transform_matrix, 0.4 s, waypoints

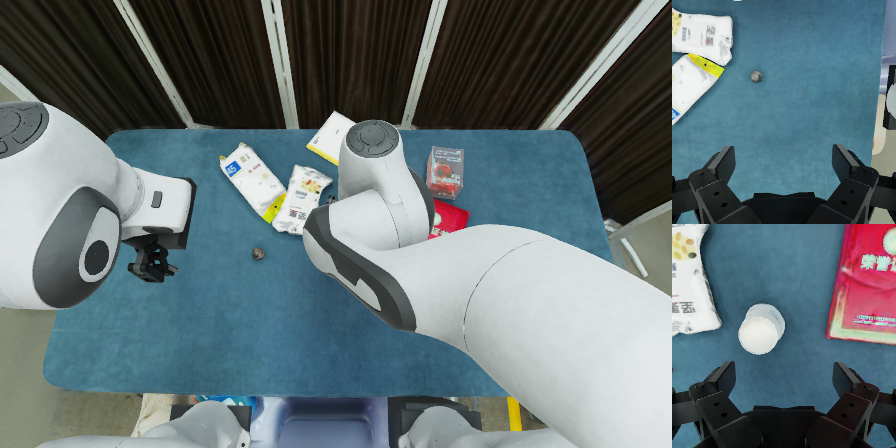R 425 -64 178, -1 0 -100, -28 -96 0, 85. L 334 248 330, 3 0 -100, -100 1 -3, 85. Camera 154 -26 902, 36 1 -93, 2 -100 -1
right matrix: 0.961 -0.277 -0.008 0.425 -0.277 -0.961 0.001 -0.064 -0.008 0.001 -1.000 0.178; gripper: 0.085
left matrix: -0.013 -1.000 0.026 0.334 -1.000 0.013 -0.004 0.248 0.004 -0.026 -1.000 0.330; gripper: 0.085

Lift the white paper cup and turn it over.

right matrix: 0.999 0.052 -0.003 0.443 0.052 -0.999 -0.001 -0.035 -0.003 0.001 -1.000 0.121
